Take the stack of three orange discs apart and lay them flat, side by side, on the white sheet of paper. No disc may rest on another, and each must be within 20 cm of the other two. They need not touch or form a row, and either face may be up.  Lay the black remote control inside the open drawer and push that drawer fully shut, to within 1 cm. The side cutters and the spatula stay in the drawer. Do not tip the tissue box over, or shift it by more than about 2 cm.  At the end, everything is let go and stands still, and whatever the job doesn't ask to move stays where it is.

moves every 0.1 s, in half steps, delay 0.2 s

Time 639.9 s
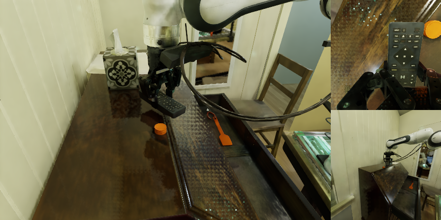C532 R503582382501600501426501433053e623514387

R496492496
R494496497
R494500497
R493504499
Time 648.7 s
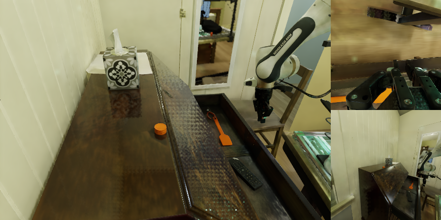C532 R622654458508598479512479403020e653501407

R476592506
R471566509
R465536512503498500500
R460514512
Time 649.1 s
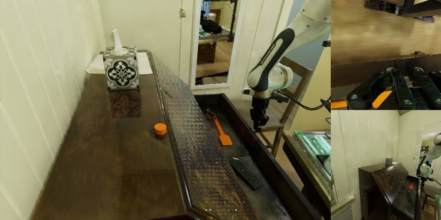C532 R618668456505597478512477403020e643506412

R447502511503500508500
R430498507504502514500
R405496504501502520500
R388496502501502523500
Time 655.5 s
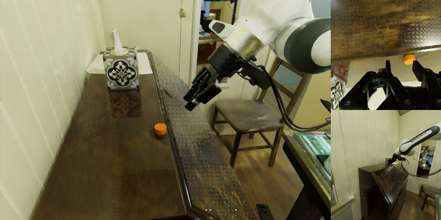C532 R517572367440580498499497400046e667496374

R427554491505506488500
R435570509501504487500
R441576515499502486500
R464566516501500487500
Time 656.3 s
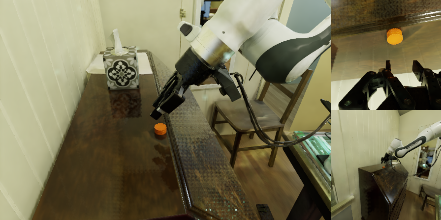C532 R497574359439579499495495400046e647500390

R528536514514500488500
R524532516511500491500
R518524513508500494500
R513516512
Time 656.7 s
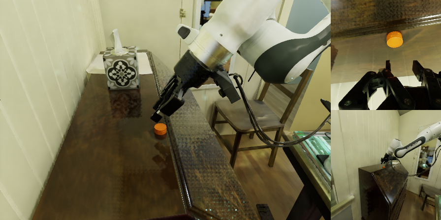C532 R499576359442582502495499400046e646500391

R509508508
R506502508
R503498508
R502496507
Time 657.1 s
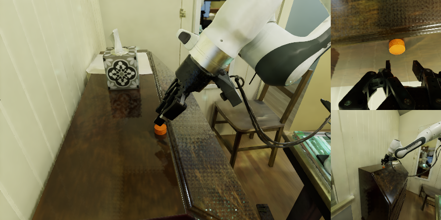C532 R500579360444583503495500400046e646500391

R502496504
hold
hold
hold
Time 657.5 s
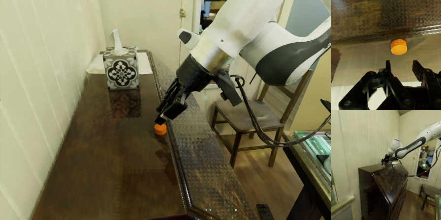C532 R500579361443582504495501400046e647500390

hold
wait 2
R497518500
R496536499
R496546496
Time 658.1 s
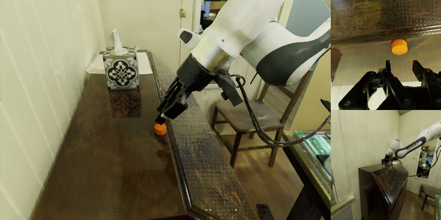C532 R501579362444582505495502400046e647500390

R494552489
R492540485494498500500
R491526484494498500500
R489514485494500500500
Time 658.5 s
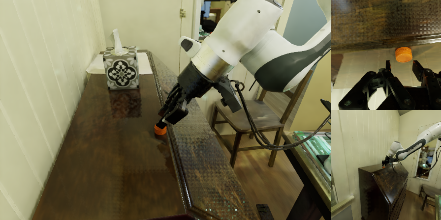C532 R501585362444582506495503400046e646500391

R491508486
R491506486494500500495
R491504486494500500495
R491504489496498502495
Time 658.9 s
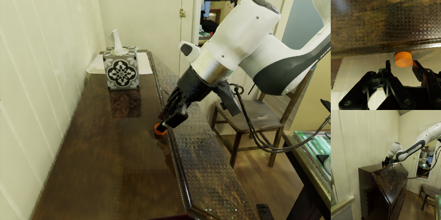C532 R501586362444582505494502400043e645501392

R491502492
R491500498
R493498499
R494496500500500500461
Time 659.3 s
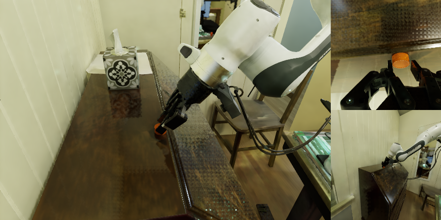C532 R501587361443582504495501400040e644501392

R497496500500500500461
R500498500500500500464
R501500501501500499470
R503500503501500499470
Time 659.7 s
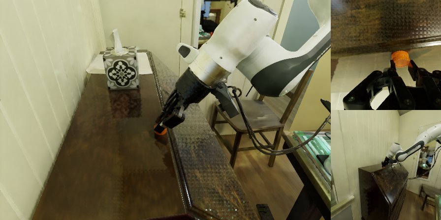C532 R500586361443582503495500400031e643501393

R503500503501500499470
R503484503
R503468503
R504456501
R509450502
R512462505
R515476508
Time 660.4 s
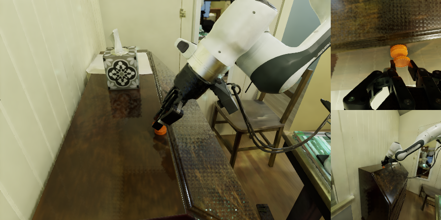C532 R498581360442582502495499400031e644501392

R513490509
R513498509
R513500509
R513500509
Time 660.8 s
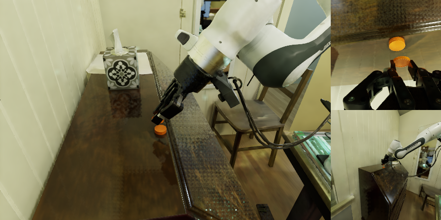C532 R498579360442582502495499400031e645500391

R512498508
R510498504
R509500502
R507502501
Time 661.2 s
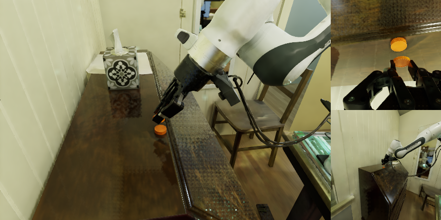C532 R499578361443582503495500400031e646500391

R504504501
hold
hold
hold
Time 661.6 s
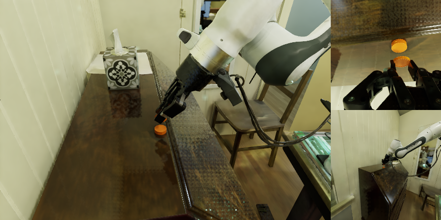C532 R500579361444583504495501400031e647500390

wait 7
R496500523
R493500547
R487502598
R485504640
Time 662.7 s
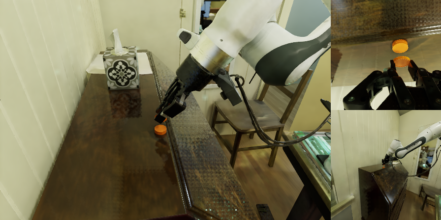C532 R500579365444583503495501400031e647500391

R484504668
R483506678
R483506675
R480508670
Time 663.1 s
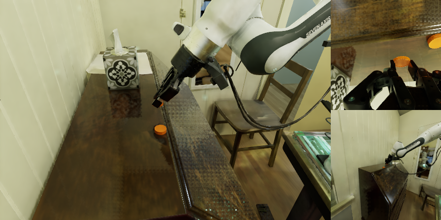C532 R497578391444582505493502400031e647500395

R477508667
R468506667496496502490
R465506668494496500490
R462506668494494500490
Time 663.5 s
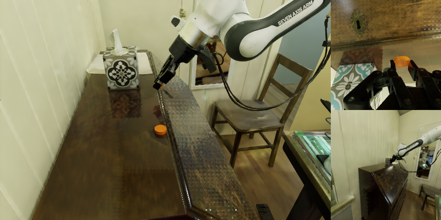C532 R496579419443582507492503400031e646502404

R461508669493494499490
R460510671494494497490
R454512671493502499490
R446514672493510499490
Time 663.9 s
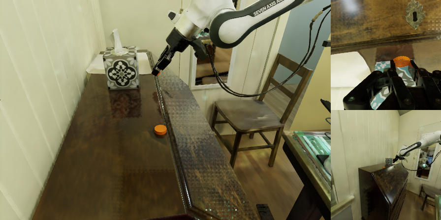C532 R494579447443582507492503400031e643508415

R434516669494522500490
R420520667497532500490
R410524661497544500490
R402526657497552500490
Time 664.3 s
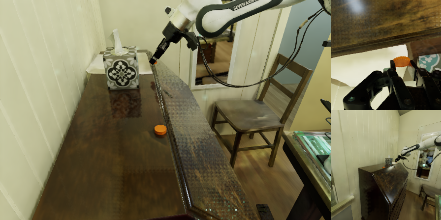C532 R488578474442581514479502402031e635517424

R408536635497550500490
R416546618500544500490
R436560577500530500490
R456568546501518499490
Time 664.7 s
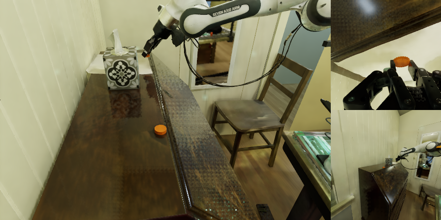C532 R479580493446580526457500410031e624529428

R473556524501510499490
R484538515501506496490
R488522511503506497490
R489516509503504497490
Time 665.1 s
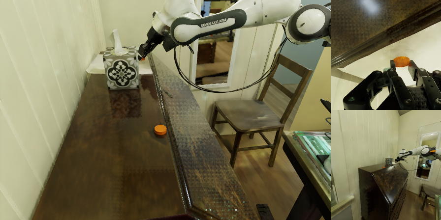C532 R475585497446580527453499411031e618537429

R490520505503504497517
R490524505501504496517
R492524503501504496517
R495518503500502497509
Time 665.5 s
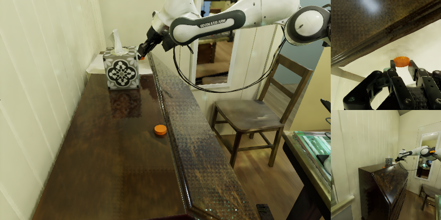C532 R475585497447580528453500412039e617538429

R514484494
R535452485500496500500
R556446440500484497500
R575456393498470496500
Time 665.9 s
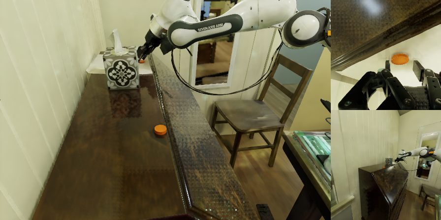C532 R474585497447580529452501412048e618537428

R591474345497458495500
R605490317498450493500
R615504305501450490500
R621512302504452490500
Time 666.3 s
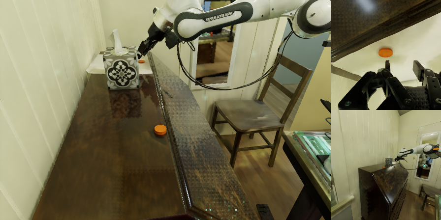C532 R478579483443580519466498406048e625527426

R618516302505460491500
R611518304507466493500
R600520308507476493500
R590522312509482492500
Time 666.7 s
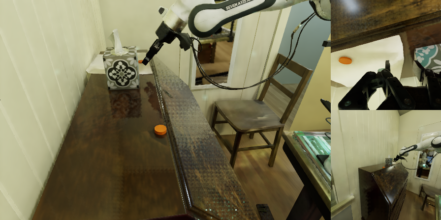C532 R486577455441581505487497401048e636513419

R579524316510490495500
R571524322510496495500
R564524324508502497500
R559522327507504495500
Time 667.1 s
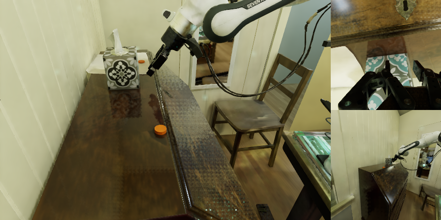C532 R491578422442582500497497400048e643504406

R557520331508504497500
R553518338508504500500
R551518344508506500500
R550520346508506500500
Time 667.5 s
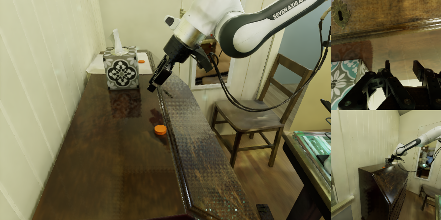C532 R494578392443582499497497400048e644501396

R546520356507504498500
R544520364507504498500
R541520403505504497500
R538520437505504497500
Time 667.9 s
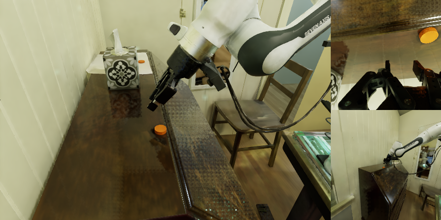C532 R496578366442582500497498400048e645501391

R531516477505504497500
R526514501507504498500
R525514511507502498500
R526516513505502497500
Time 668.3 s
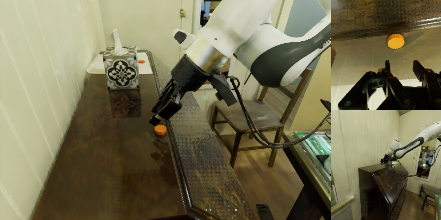C532 R497578360442581501495498400048e644501389

R527516508505500497500
R527516506505500497500
R527516506505500497500
R524512506505500497500
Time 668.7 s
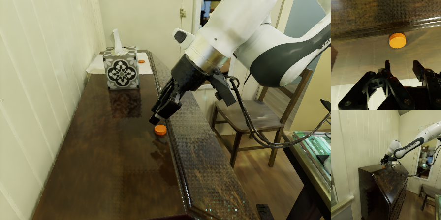C532 R497579360442582501495498400048e645500389

R519506506
R512502505
R506500505
R502500504
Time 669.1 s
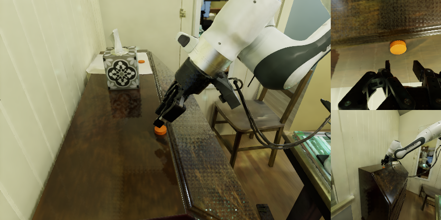C532 R500580360443582504495501400048e646500388

R497500503
R494500500
R496500499
R496500496
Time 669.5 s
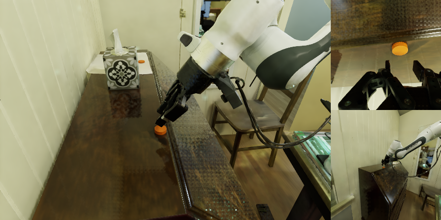C532 R501580361443582504495502400048e647499387

R497500495
R497500495
R497500495
R497500495
R497516495
R495534493
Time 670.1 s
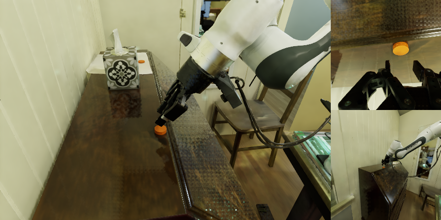C532 R501580362443582504495501400048e647500387

R495546493
R494552492
R494540492
R494526495
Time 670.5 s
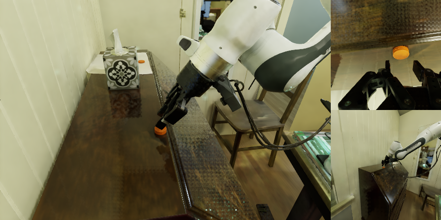C532 R501585361445583504495501400048e645500388

R494512497
R494504497
R496502496500500503494
R496502496500500503494
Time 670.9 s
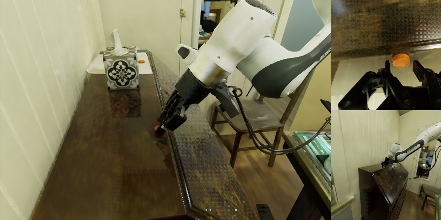C532 R501587361445583503495501400048e644501389

R497504497500500503494
R497504500
R499504501
hold
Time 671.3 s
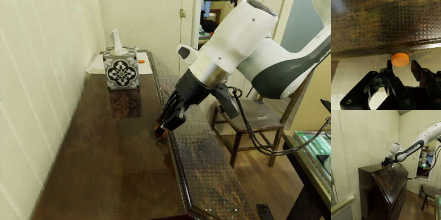C532 R500587361444582504495501400040e644501389

R500500500500500500461
R500500500500500500461
R500500500500500500464
R500500500500500500470
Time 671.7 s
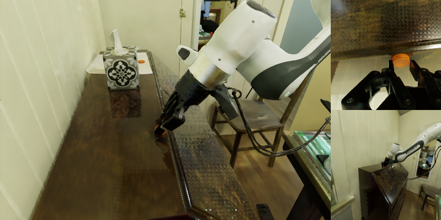C532 R500588361443582503495501400031e643501389

R500500500500500500470
R500500500500500500470
R500482500
R500466500
R500452500
R501442501
R504454501
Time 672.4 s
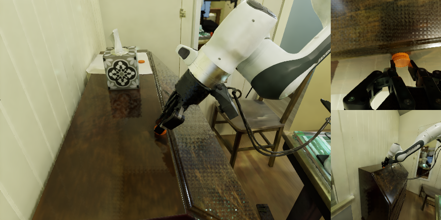C532 R499585361443582503494499400031e644501389

R507470504
R510484504504498496490
R509492505504498496490
R509494505503498494490
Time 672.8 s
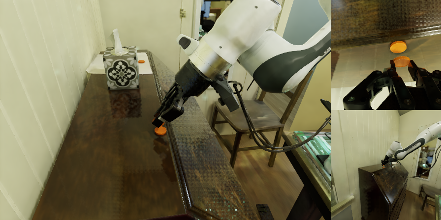C532 R499581360441581503494499400031e646500388

R509494505503498494490
R507492504
R503490503
R501494501
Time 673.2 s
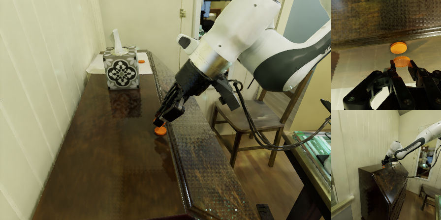C532 R500581361443582503495500400031e646500388

hold
hold
hold
hold
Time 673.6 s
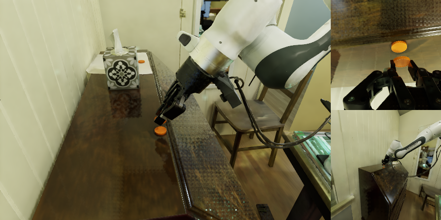C532 R500580361444582504495501400031e647500388

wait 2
R497502521
R494502543
R491502588
R486500624
R483500654
R481498665
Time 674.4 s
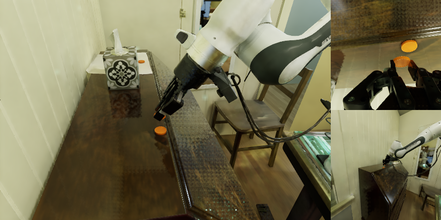C532 R499580374445584503495500400031e647500390

R481500668
R478500666
R473502661
R468502662500498506490
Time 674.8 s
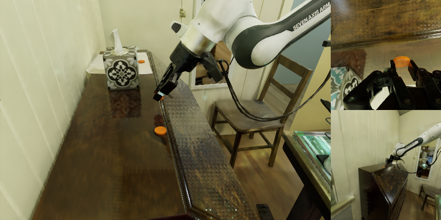C532 R498580401445584504494501400031e647500394

R464502663497498506490
R462504665
R462506668
R464506669
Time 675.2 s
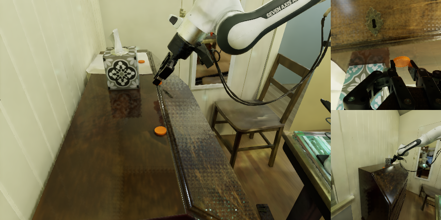C532 R496579427444583505494502400031e644503402

R460506668
R454506668
R443508666
R430512665
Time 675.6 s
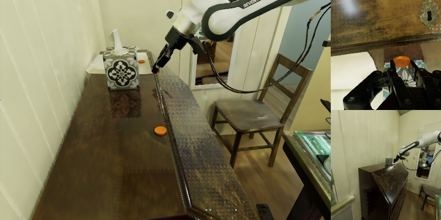C532 R494579449444583505494502400031e640508412

R415516655
R405520645
R406534620
R410546597
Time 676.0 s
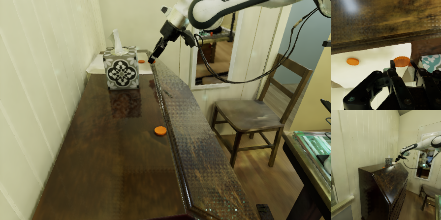C532 R486579475443582502495499400031e631520424

R430556563
R450560538
R467546522506500500490
R480530514507502498490
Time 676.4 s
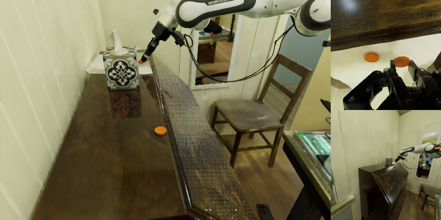C532 R478585483443582500496497400031e624531430

R484514512507502498490
R486510512508502500490
R488512513508502497517
R489516512508502497517
